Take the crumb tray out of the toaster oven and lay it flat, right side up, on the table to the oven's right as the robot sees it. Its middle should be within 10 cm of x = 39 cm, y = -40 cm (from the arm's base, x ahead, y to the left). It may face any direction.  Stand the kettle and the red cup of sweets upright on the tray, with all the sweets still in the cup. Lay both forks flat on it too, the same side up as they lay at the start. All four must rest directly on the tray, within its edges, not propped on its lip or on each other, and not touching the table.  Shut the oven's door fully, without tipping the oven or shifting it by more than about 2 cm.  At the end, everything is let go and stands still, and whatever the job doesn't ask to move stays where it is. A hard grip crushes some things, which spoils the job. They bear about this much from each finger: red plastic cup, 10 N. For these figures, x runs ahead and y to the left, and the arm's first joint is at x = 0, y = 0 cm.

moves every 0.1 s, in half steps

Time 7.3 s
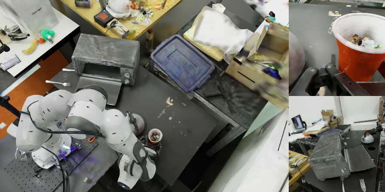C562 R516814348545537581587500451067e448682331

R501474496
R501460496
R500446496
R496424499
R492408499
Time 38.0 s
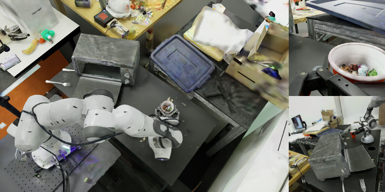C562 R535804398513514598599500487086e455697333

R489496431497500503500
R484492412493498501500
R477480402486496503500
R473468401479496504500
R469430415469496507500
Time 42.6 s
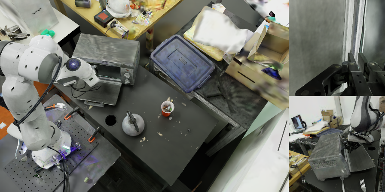C562 R424799438513593536514463592013e401651363

R506544565509502504500
R504538560505500504500
R505532552e532536543
R504530538
R500528526
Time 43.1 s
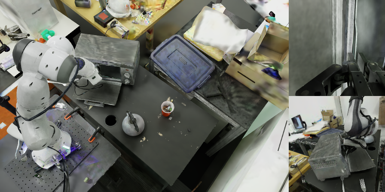C562 R425804446512592538516461591013e412658369

R499526519
R499526514
R499522513
R500518511
R500514511
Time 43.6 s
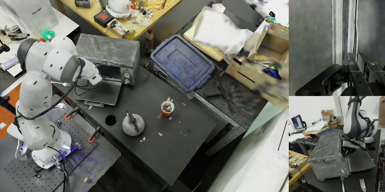C562 R425806446512592538516461591013e414660371

R500512511
R500510511
R500510511
R499510508
R498506506
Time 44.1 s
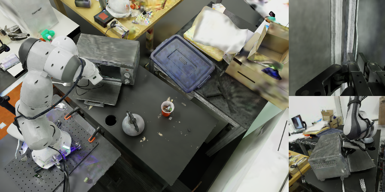C562 R425807447512592538514461591013e414661372

R499504504
hold
hold
hold
hold
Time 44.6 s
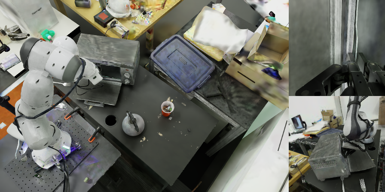C562 R425807448512592538515461591013e415662372

hold
hold
hold
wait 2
R499496497500500500487
R499496497500500500487
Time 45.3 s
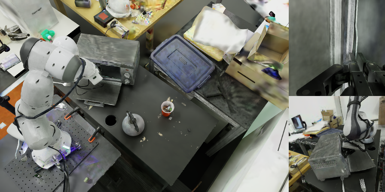C562 R425807448512592538515461591010e415662372

R499496497500500500490
R499498497
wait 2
R500490496497500501496
R500482496495500502496
R499476493491500501496
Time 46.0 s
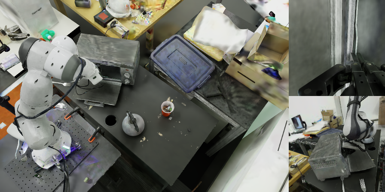C562 R425807448512592537515461591005e414661372

R498468495488500502496
R498470499493500501496
R497472501
R501480498
R505492493
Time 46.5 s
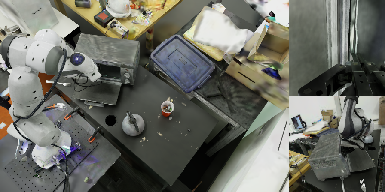C562 R424804448512593534516465592004e400656374

R502496473
R496494455
R492488439497496501496
R493484426496496500496e487470447
R493478415492496499496e461462441
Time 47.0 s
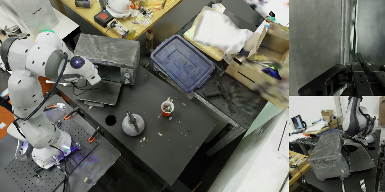C562 R424804442510594532517466593004e402655369

R487474409492498499496
R480460404489498500496
R481450402487498501496
R484432399480500503496
R485418393471500502496
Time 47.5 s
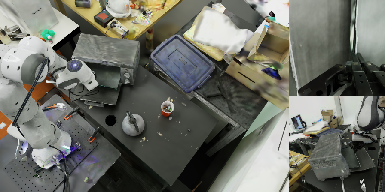C562 R420800427507596526515473595004e391647358

R492402385466502499496
R497390384465502495496e282498344
R500378392469502492496e289524345
R500372399471502493496
R496368408479502494496
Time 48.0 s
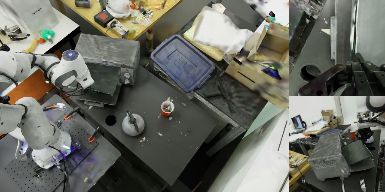C562 R417784408502600505516495599004e359645334

R495366414483500493496
R497380432490500492496
R497394447494500493496
R499430470499498493496
R501458486
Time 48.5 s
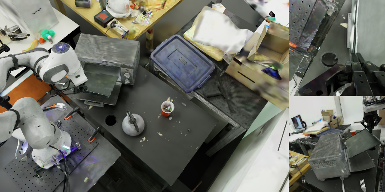C562 R416763396504600498518502598004e336657315

R504480495
R505492498
R505496498
R504496500
R504496501
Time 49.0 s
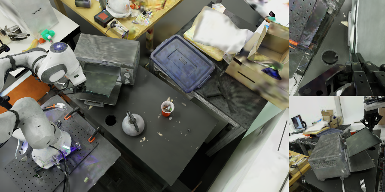C562 R416762395505600498517501598004e335659313

R501496503
R501496503
R500496504
R500496504
R500498504
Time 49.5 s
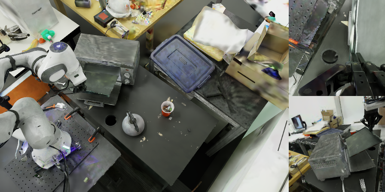C562 R416761395506600497516502599004e335659313

hold
hold
hold
hold
hold
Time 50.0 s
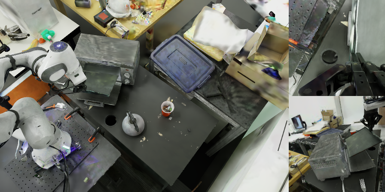C562 R416761395505600497516502599004e335659313

hold
hold
hold
hold
R533482483509506499496
R561464466519512497496
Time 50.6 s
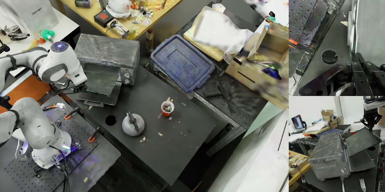C562 R418760395504600498517501598004e335659313

R597444446530518495496
R620430432538522491496
R628426422541522488496
R629426420542522487496
R626432421538522487496
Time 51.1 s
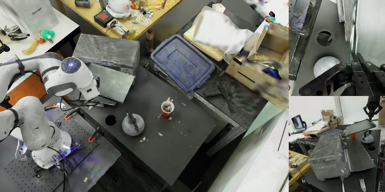C562 R440748382508598521531478593004e331661314

R625436423535520488496
R626448421523516490496
R630462418514512493496
R632484413501506496496
R636500408492502499496
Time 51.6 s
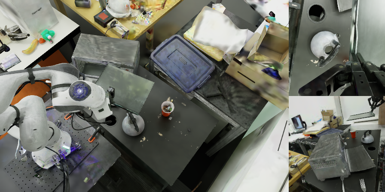C562 R462738365516593532537464586004e337656318

R638516402482500501496
R639526400478498502496
R641532401478502502496
R643534402482504501496
R646536405487508499496
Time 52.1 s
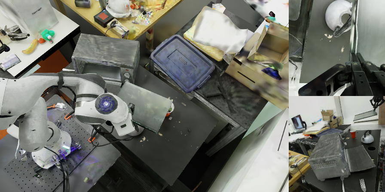C562 R486742344516597521540474588004e360646325

R647536406493512497496
R649536409500518494496
R650536411506522491496
R644540420510522491496
R639544426510522491496
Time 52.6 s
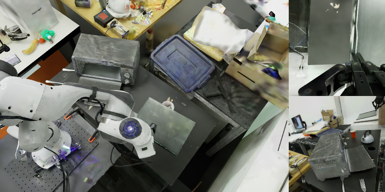C562 R510749323522596519550473582004e386644328

R622562443509518493496
R606576456507514492496
R576600477507506494496
R554618489506500496496
R526632504505496498496
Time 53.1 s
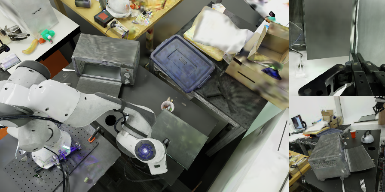C562 R523765314525595521554468578004e407648331

R510638513503492497496
R500640522503490497496
R492640525503490497496
R488640525503490497496
R484642524501490496496
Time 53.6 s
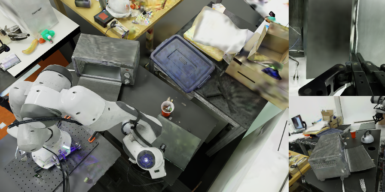C562 R522789315522594525549467580004e422655333

R487626521501494496496
R493612519501496496496
R503582514
R510556513
R511532511
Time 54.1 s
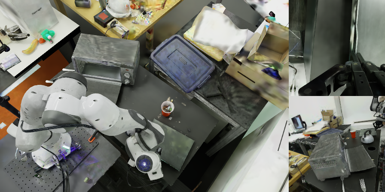C562 R518811317520594526546467583004e434665332

R511518511
R508506512
R506502511
R504500512
R504498512
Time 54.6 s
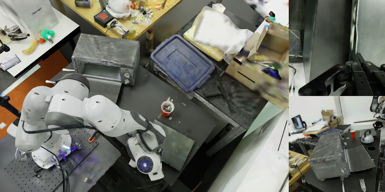C562 R519813317521594526545467583004e436666332

R501510513
R501522513
R500526511
R500526506
R502518505
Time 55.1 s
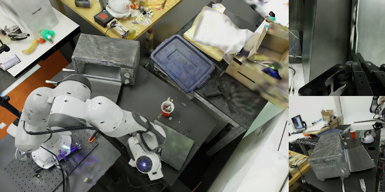C562 R519816318522594527546466582004e437668331

R502508505
R504502506
R503498508
R501498507
R500500506
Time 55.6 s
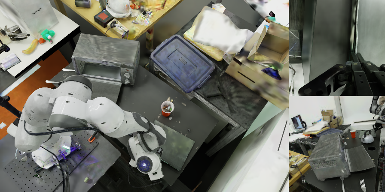C562 R520817318522594526546466582004e438669331

R500500506
R497500503e499498508
R495500502
R496500500
R494500500
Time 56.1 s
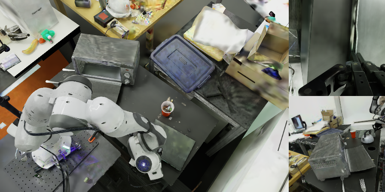C562 R520817318523593527546465582004e438669331

R496500500
R495500502
R497500503
R497500503
hold
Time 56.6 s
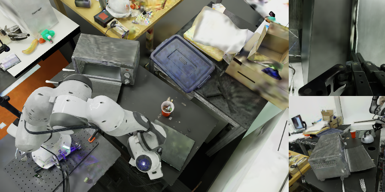C562 R520817318523594526546466582004e438669332

hold
hold
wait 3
R499498502500500500516
R500496500500500500516
R500498500500500500514
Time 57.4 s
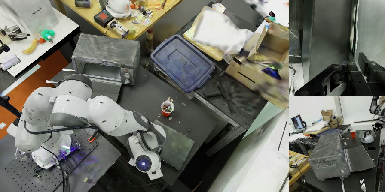C562 R520817318523594526546466582018e438668332

R500498500500500500505
R497464497
R492432493
R471396514504494501500
R444372538509492506500
